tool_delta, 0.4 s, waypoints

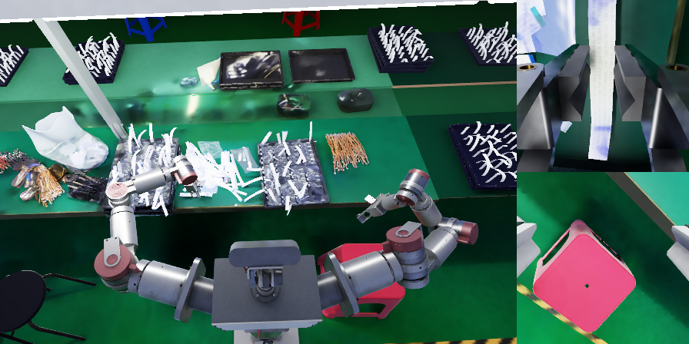R 449 1177 522, -4 95 31, 73 -18 65, 82. L -336 1296 674, 0 99 10, 3 10 -99, 16. Camera 1344, -2 85 52, 100 2 0

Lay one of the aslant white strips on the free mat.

R500500500500500500500 L502502516500500500494
